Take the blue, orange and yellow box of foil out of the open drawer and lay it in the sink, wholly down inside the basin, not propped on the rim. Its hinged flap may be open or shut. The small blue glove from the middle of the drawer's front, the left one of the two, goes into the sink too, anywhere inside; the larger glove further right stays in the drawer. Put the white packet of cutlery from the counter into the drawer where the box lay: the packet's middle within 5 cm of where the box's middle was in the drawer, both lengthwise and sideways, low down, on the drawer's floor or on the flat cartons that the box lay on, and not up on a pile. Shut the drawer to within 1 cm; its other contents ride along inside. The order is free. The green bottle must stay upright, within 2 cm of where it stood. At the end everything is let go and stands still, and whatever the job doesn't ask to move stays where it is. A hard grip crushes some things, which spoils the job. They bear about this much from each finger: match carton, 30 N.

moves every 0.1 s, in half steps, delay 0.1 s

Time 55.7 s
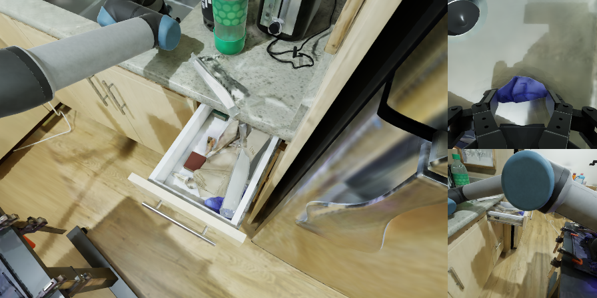C563 R449654447511592537595502469058

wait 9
R501480496500498500500
R504430483498492500500
R505360460496486499500
R502298436494482499500
R492266412493478497500
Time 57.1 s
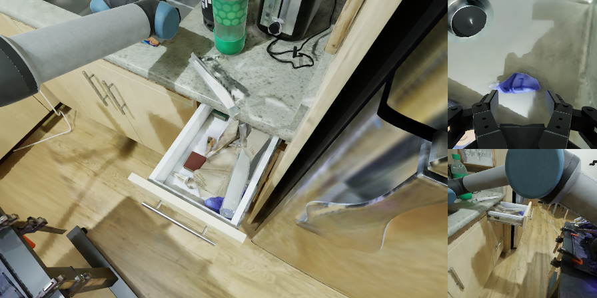C563 R449635441508593536597501475058

R480262396494476499500
R473282389493478497500
R472322402496482499500
R478384431498488498500
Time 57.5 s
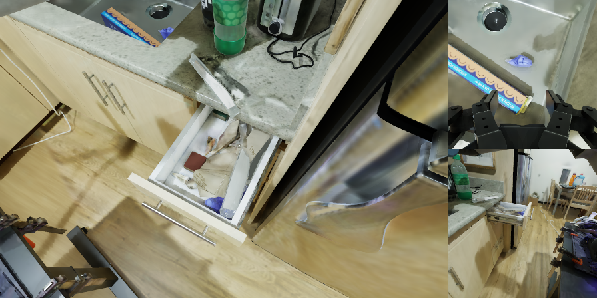C563 R445598423505594532599500487058

R488444466500492500500
R497482488
R499494496
R502494498
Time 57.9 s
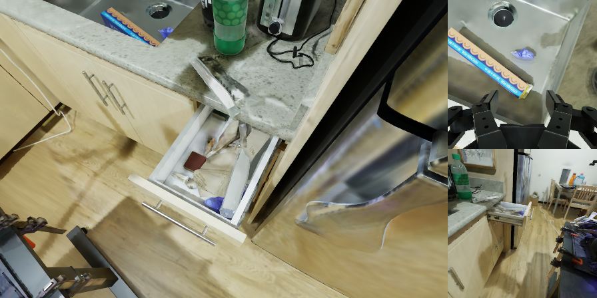C563 R443592419503595532599500490058

R500492498
R500492498
R500496498
hold
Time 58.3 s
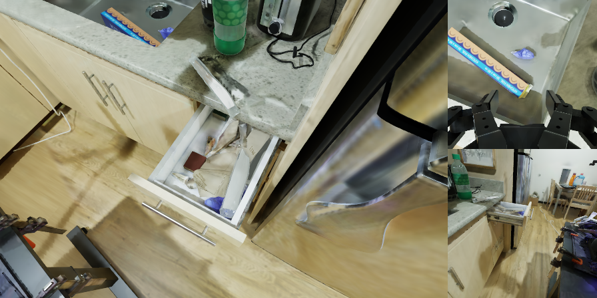C563 R443591419503595532600500490058

R507500494
R523506483498494498500
R546516461493488495500
R571526441490480494500
R589534420488474494500
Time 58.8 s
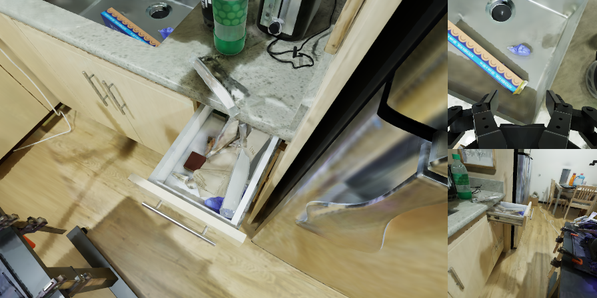C563 R450593413503595530600498496058

R599538404487470495500
R604542390485466495500
R606544380485464495500
R604544372485462497500
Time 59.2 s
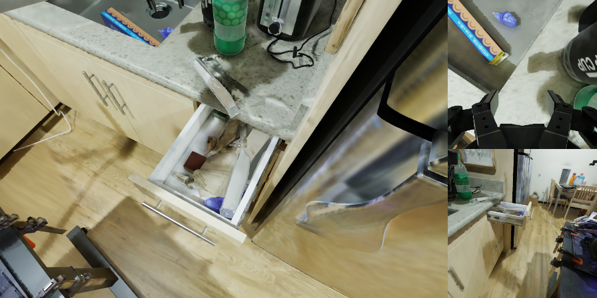C563 R468601395501598522598495517058

R597544367485462499500
R587540369486464503500
R577538378489466505500
R564532391493470504500
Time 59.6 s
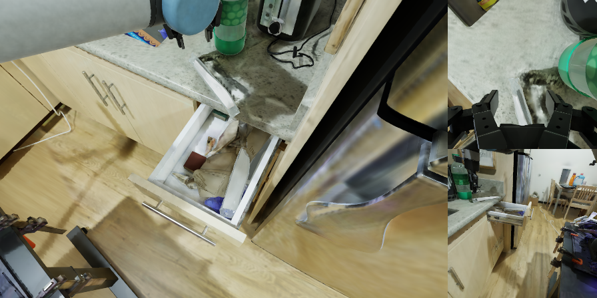C563 R485608372496599513592499539058

R551526407495474503500
R535518428497480503500
R522510454497486503500
R508506480498494500500
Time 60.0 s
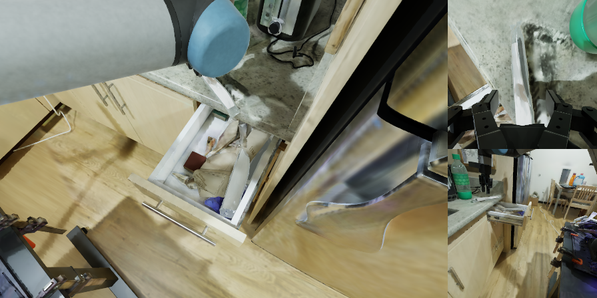C563 R492612358492599510586501552058

R503502493
hold
hold
hold
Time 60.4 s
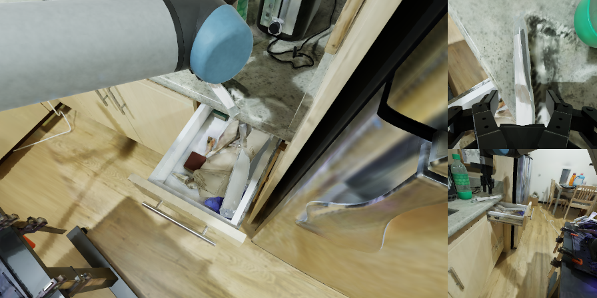C563 R492612357492599510585502552058

R503508497500498500495
R507516494500496500495
R507516494
R505518497
R503520497
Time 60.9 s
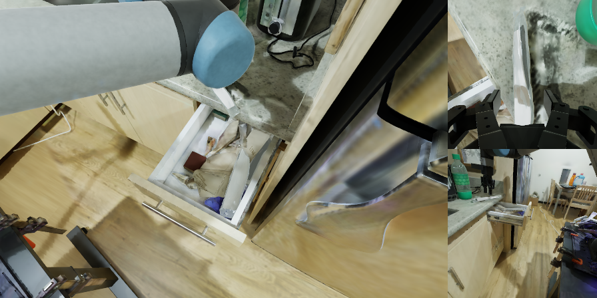C563 R493614357492599510584501554053

R503522497500498500500
R501522496
R502522498
R500524498
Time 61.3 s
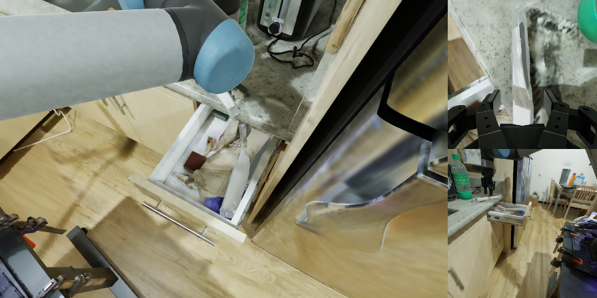C563 R494616357493599510584501554053

R500520500
R500518498498498502495
R500518498498498502495
R500518498
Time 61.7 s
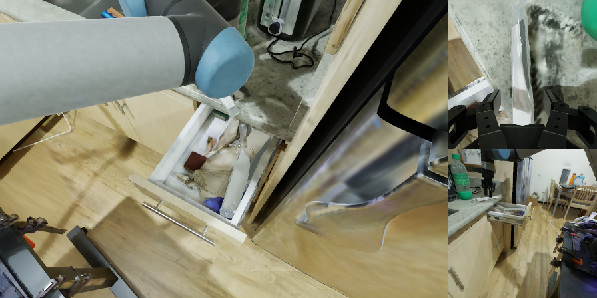C563 R494618356492599509584502555048

R500516500
R500516500
R500514500
R500514500
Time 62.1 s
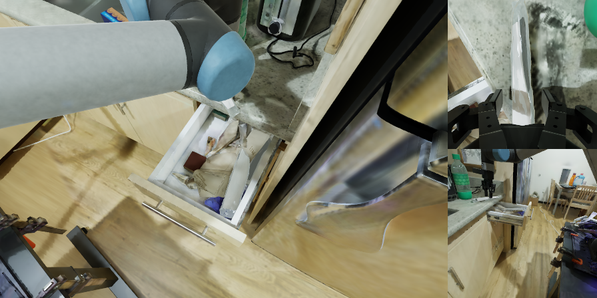C563 R494620356492599509584502555048

R500514500
R500514500
R500514498
R500514498
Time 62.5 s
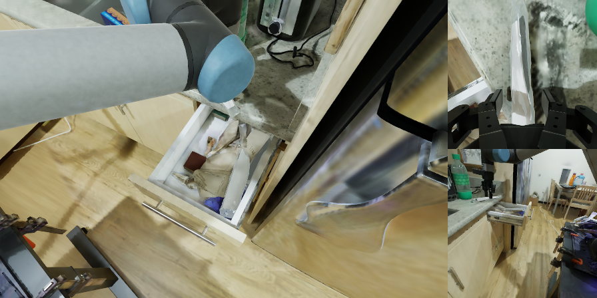C563 R494620357492599509584502555048

R500514498
R500514500
R498514500
R498514500
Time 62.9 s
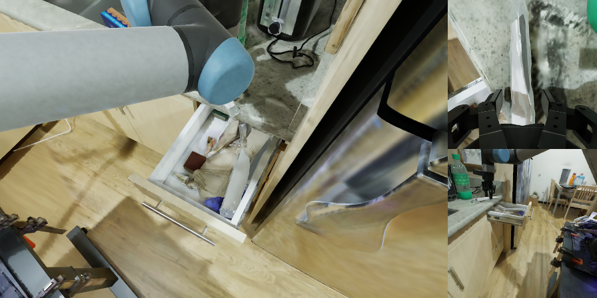C563 R494621356492599509584502555048

R498510498500500500493
R500508500500500500493
R500506500500500500482
R500502500500500500488
